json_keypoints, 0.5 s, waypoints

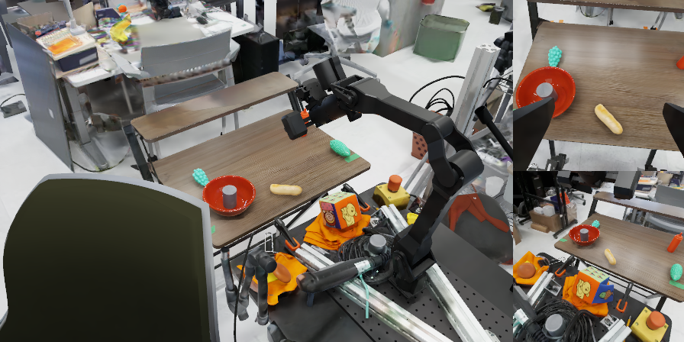R 405 40 305, 73 8 -68, 11 -99 0, 86. Camera -347 640 935, 65 -40 -64, -52 -85 0
{"arm": {"points": [317.6, 30.0, 386.5, 399.0, 92.2, 304.5, 410.7, -13.2, 304.8]}}

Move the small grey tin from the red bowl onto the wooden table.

{"arm": {"points": [423.7, 135.5, 250.6, 475.1, 208.6, 154.5, 508.1, 107.8, 154.1]}}
